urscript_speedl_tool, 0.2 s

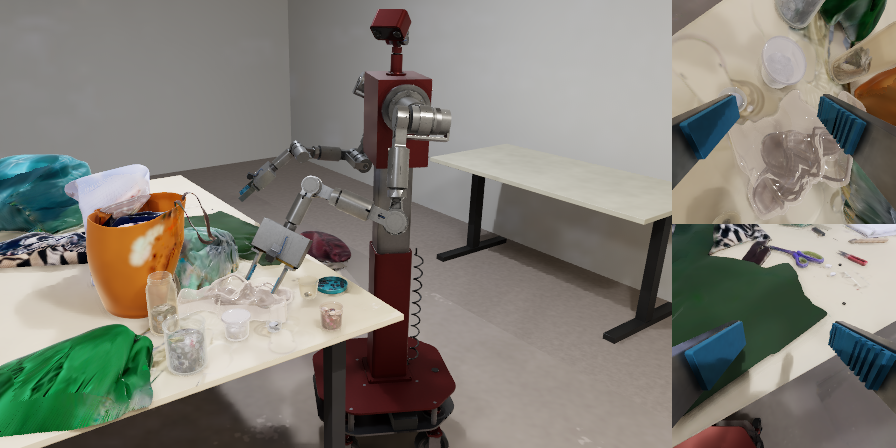R -385 735 2364, -75 65 -9, -12 0 99, 74. L -203 716 1492, -45 84 -31, -88 -35 32, 73. Base. Head 51 47. Camera 843, 0 34 94, 100 0 0

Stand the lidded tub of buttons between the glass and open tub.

speedl(in_tool([0.000, 0.000, 0.000, 0.00, 0.00, 0.00]), a=5) # right
rq_move(0) # right
speedl(in_tool([0.100, 0.023, 0.098, -0.31, 0.29, 0.42]), a=5) # left
rq_move(1) # left
set_base([0.000, 0.000, 0.00])
set_head([0.00, 0.00])
